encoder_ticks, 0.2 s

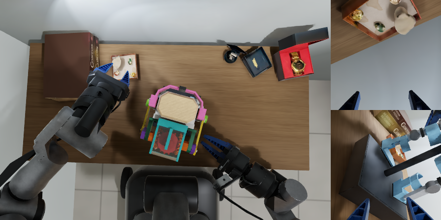R joints 23 -44 24 -104 -142 33 79, 239 -104 93, 56 79 -26, 53 -10 84, 39. L joints -19 43 -27 -120 20 66 -109, 464 180 151, 67 -15 -73, 42 89 20, 49. Camera 292 5 858, 6 4 -100, 1 -100 -4
2308,1552,2321,870,436,2427,2952,39,1829,2539,1741,683,2271,2798,813,49

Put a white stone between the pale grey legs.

2308,1552,2321,870,436,2427,2952,40,1864,2479,1752,733,2200,2773,743,50
